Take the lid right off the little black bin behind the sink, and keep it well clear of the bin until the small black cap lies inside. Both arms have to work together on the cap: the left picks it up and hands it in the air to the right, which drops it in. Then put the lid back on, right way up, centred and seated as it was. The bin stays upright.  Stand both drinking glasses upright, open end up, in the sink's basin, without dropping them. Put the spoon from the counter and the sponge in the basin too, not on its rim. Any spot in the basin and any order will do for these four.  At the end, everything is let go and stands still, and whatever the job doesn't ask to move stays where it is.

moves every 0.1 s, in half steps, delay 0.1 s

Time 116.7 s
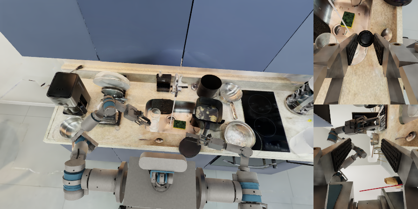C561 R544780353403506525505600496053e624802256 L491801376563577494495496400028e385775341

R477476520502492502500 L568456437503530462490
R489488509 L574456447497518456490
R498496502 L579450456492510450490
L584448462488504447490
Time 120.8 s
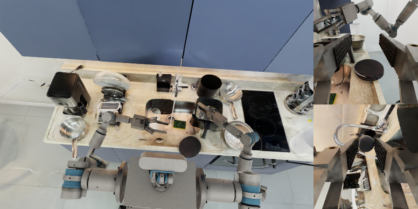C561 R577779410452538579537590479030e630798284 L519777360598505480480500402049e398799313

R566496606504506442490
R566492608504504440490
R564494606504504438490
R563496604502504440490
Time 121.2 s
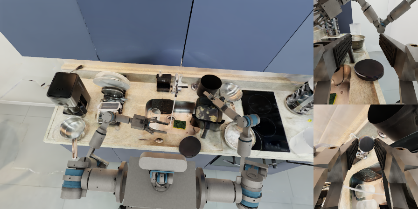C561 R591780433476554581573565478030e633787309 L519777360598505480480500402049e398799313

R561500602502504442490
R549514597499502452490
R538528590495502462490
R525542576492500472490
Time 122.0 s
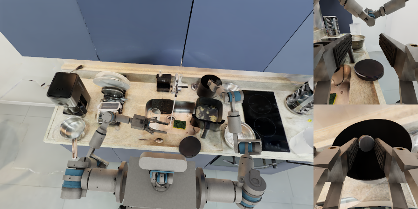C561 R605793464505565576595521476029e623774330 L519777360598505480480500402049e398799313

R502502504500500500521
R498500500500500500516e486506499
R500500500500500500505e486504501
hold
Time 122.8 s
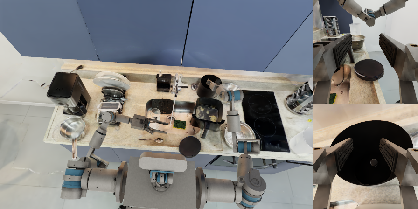C561 R605793464505565576595521476048e622774330 L519777360598505480480500402049e398798314

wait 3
R497486486502500504500 L496510500501500508475
R494472472505502508500 L492518505501498514475
R488454445507502518500 L483536511504496528486
R482436419512502525500 L475554514507496540500
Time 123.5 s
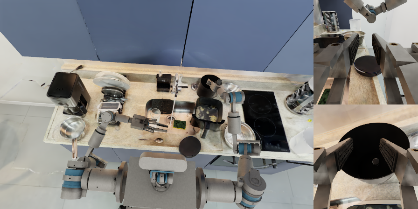C561 R603786458501562579593529476048e624777326 L517781360597516481481497402023e395796317

R485462399506502534494e516550439 L469564518509494547500
R484490387501498540494e517556425 L465568519508494552500
R483510379497496546495 L461568515510494553500
R483516377498496550500 L459564511510494553500
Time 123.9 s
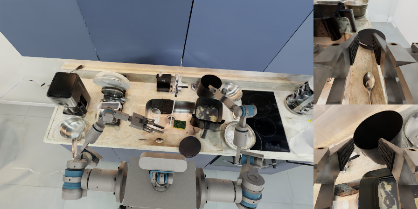C561 R599781434482557580580556478043e628787310 L510796363584553486487495401024e390788328

R485522375496494550500 L456560505510496551500
R483522373494494551500 L454560503510494551500
R481522373493494547500 L450560498508494552500
R479522373495492542500 L445558494508496554500
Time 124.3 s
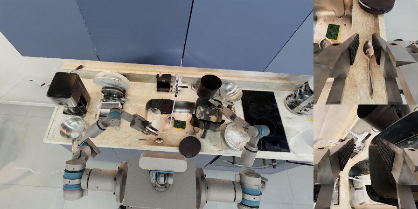C561 R595784407459548577555581479043e629797285 L499810363557582493493496400024e392779340

R477522373495488536500 L449552492508496550500
R475522375494486532500 L455546491509496543500
R473522376494484526500 L470530494506498530500e557506506
R471522376496484522500 L484516497503500518500e550520492
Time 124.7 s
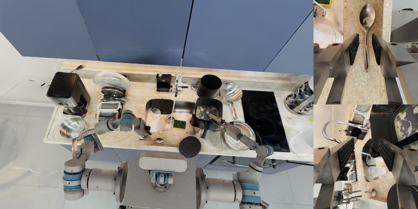C561 R590788383442539572538591480043e626801260 L491819361530595499497500400024e400774347

R471522376495484520500 L494510496501498508500
R471524376495482520500
R474534384493488519500 Le519518487
R478544391491494515500 Le523522482
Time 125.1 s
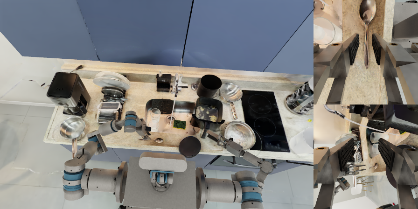C561 R583794354428531562525595482043e615797235 L489821361524597500497501400024e406777346

R485564399491502511500
R491580404490508507500
R494588412488514505500
R494594420488518503500 Le525522482
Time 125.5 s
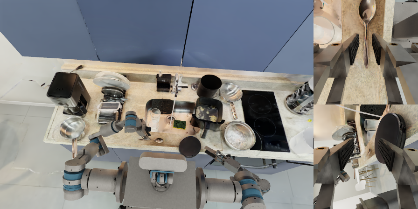C561 R581809333429531563520595476043e597788217 L489821361525597499497500400024e408779344

R485596455492524503500 Le527522480
R475594488496530502500
R473556512498520502500
R474520526498506502500
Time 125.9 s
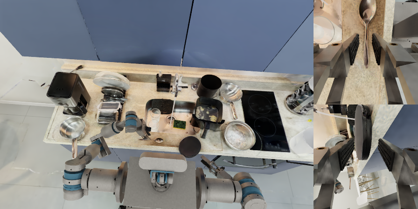C561 R577828328440533573514594469043e579779210 L489821361524597499497500400024e410781342

R485504519e510500495 Le519514487
R496500504e515494487 Le517512489
hold
hold
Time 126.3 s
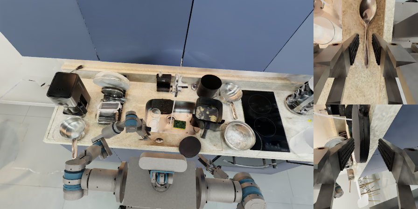C561 R575828330440533573515594470043e578779209 L489821361525597500497500400024e411782341

hold
R495500510 L510512499499500492500
R487500517498502502500 L518526499499502484500
R485500519 L520544499499500486500
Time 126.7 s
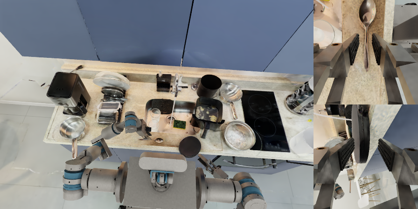C561 R574828332440533573514594469043e578779210 L492823361531595499496500400024e410785338

R485502519e514500495 L524554498499498490500
R487502517e519498489 L516542497e506528466
R491502511 L508526497e516520477
R494500504500500500475 L504512498500500500477
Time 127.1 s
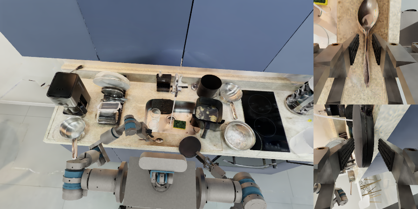C561 R571828335440533573514594469043e579779209 L495832361535594499497500400024e407790332

R498500502500500500475 L500504500500500500477
R500500502500500500485e512498493 L500502500500500500489
R500500500500500500492e511496491 L500500500500500500495
R498500500500500500492 L500500500500500500495
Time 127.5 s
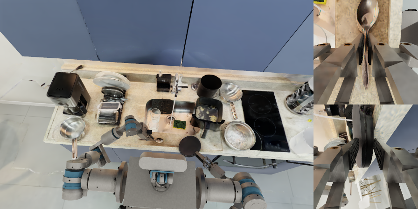C561 R571829336441533573514594469027e580779209 L495832361535594499497500400006e408791331

R498500500500500500492 L500500500500500500495
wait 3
R500482500500496500490 L500478500
R500466500 L502456500
R505432508504486500490 L537456519
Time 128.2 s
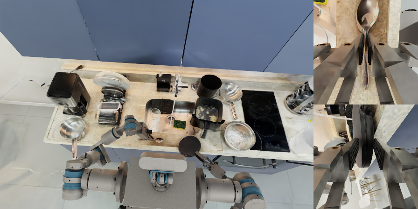C561 R571825336439533572514594469027e585781209 L495828361534594499497500400006e412789333

R507404516508478499490e592536520 L571464539
R512390525512474497490 L594478555
R514384529512472497490 L609492562
R521396545510480495490 L611500568500504500495
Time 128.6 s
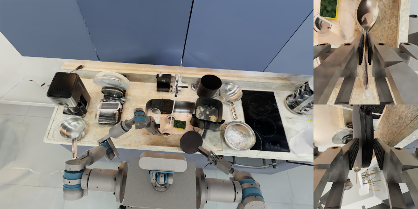C561 R573802341427529562518596477027e603788217 L514824371534594499497500400006e425780341

R526414560506490496490 L609508570
R532438582502504496490 L591528566500502500495
R537456600500514494490 L576542557500504500495e548434529
R542468609497520492490 L543580541e521466517
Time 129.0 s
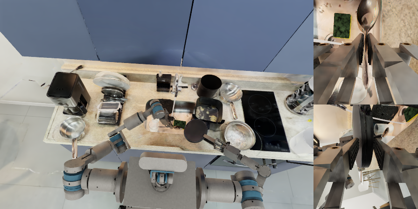C561 R580788358429530563520595477026e622796236 L534831386534594497494499400006e440769346

R544476615497524490490 L514610527
R544478617495524490490 L497622516
R543476619495524492490 L491622515
R541476619497528492490e510508610 L485614509
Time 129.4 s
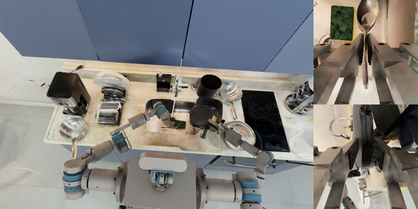C561 R589783384443537574520593469026e629799257 L535856391534594498493500400006e443768346

R537478620498532494490 L476604504
R531480622500538496490 L484568501
R527482622500544496490 L498534498
R519484623502550496490 L504512500500500498517
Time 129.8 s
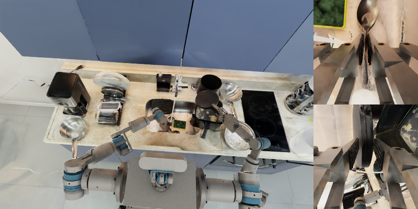C561 R598781410469541586512591460026e624800279 L531872391534594497493500400006e444771343

R515484625504554496490 L500502500500500500517
R511486622504552498490 L500500500500500500514
R510488618504550498490
R507494596502536498490
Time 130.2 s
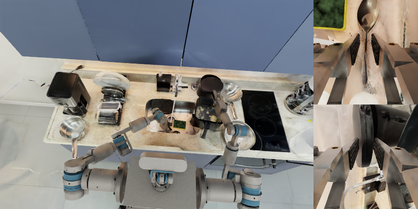C561 R602779436507540591497592460026e605799298 L532872391534594497493500400021e444771343

R503498574502522498490
R506502552502514500490
R500500534502508500490
R501498516
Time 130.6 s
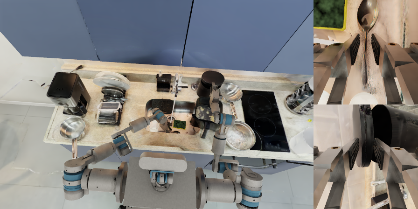C561 R603781448518539590492592461026e594796307 L532872391534594497493500400021e444771343

R498498504
hold
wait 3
R500508506496500500490 L496488500
R501516512492502501490 L492474501
